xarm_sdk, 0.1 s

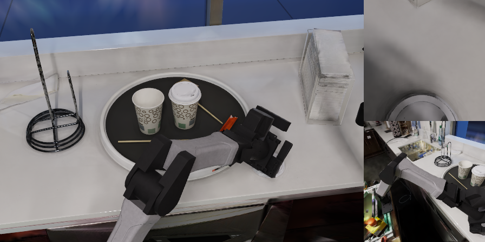R 431 -425 23, 56 -55 -63, -70 -71 0, 74. Camera -435 -180 965, 74 -2 -67, -2 -100 0
arm.set_servo_cartesian([430.5, -424.6, 22.6, -179.7, -51.3, -44.8])
arm.set_gripper_position(850)

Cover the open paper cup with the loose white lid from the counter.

arm.set_servo_cartesian([429.1, -423.0, 18.7, -179.7, -50.7, -44.3])
